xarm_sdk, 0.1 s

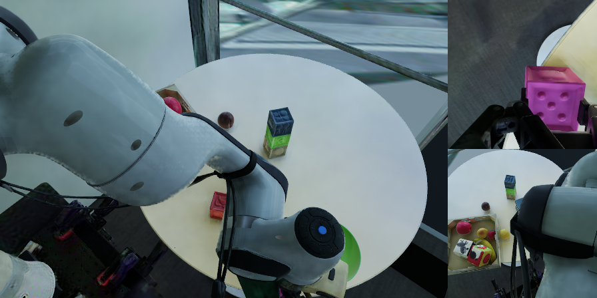R 384 -447 36, 0 0 -100, 48 88 0, 50. Camera 191 -442 758, 46 37 -81, 63 -77 0
arm.set_servo_cartesian([384.0, -447.3, 36.0, 179.9, -0.1, 151.2])
arm.set_gripper_position(483)

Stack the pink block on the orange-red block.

arm.set_servo_cartesian([383.8, -447.0, 44.9, 179.9, -0.1, 151.2])
arm.set_gripper_position(87)
